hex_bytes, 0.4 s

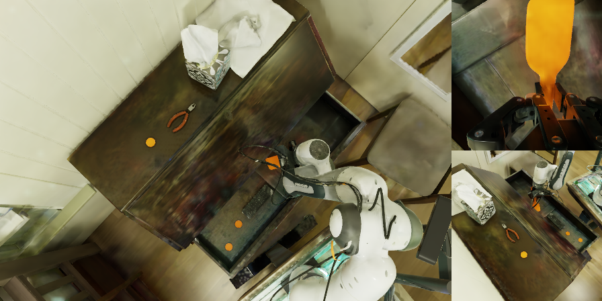R 280 1478 233, -8 99 8, -29 -11 95, 20. Camera 1576, 0 98 18, 100 0 0

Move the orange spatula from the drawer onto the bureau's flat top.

A4084E45581F7F9798FFF
